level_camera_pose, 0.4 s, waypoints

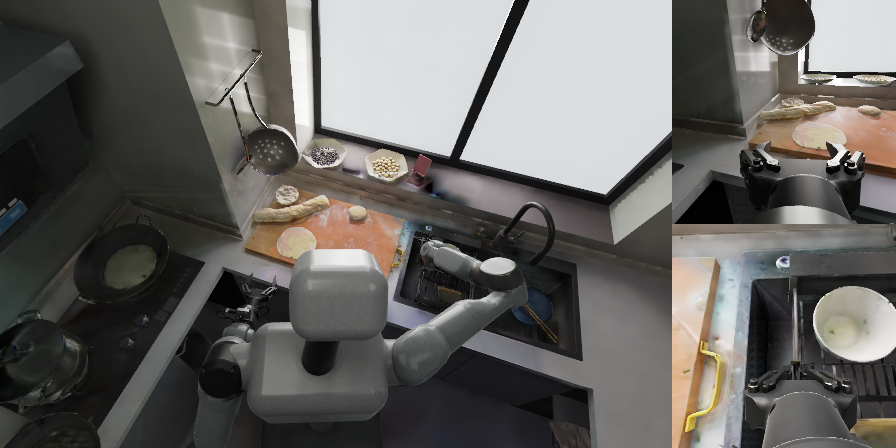R 431 1390 739, 12 93 35, 95 0 -32, 11. L -247 1224 593, 11 30 95, 99 -1 -11, 89. Camera 1377, 2 83 56, 100 -2 0
R608847435512593535595500468011 L438806398511530595599499489089

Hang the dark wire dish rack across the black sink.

R608852434512593535595500468000
